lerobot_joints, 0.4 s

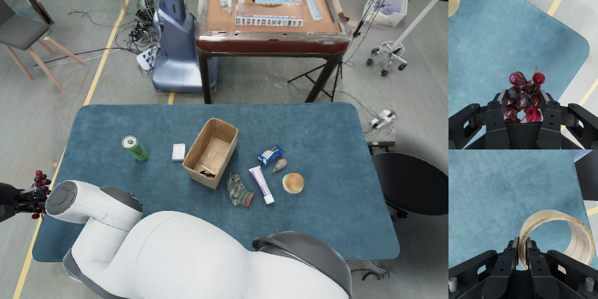R joints 35 27 28 -109 -17 132 134, 307 298 127, 0 0 -100, -95 31 0, 8. L joints 10 -15 34 -143 11 129 138, 319 553 221, 0 -1 -100, -53 85 0, 41. Camera 243 -27 862, 40 1 -91, 3 -100 0
{"right_j1.pos": 34.8, "right_j2.pos": 27.4, "right_j3.pos": 28.2, "right_j4.pos": -109.0, "right_j5.pos": -16.7, "right_j6.pos": 132.2, "right_j7.pos": 134.4, "right_grip.pos": 9, "left_j1.pos": 9.8, "left_j2.pos": -15.5, "left_j3.pos": 33.8, "left_j4.pos": -143.2, "left_j5.pos": 10.8, "left_j6.pos": 129.2, "left_j7.pos": 138.3, "left_grip.pos": 48}

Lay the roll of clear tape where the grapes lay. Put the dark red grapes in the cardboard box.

{"right_j1.pos": 36.9, "right_j2.pos": 34.6, "right_j3.pos": 25.4, "right_j4.pos": -108.1, "right_j5.pos": -20.9, "right_j6.pos": 137.9, "right_j7.pos": 136.8, "right_grip.pos": 0, "left_j1.pos": 9.8, "left_j2.pos": -15.5, "left_j3.pos": 33.8, "left_j4.pos": -143.2, "left_j5.pos": 11.0, "left_j6.pos": 129.2, "left_j7.pos": 138.0, "left_grip.pos": 1}
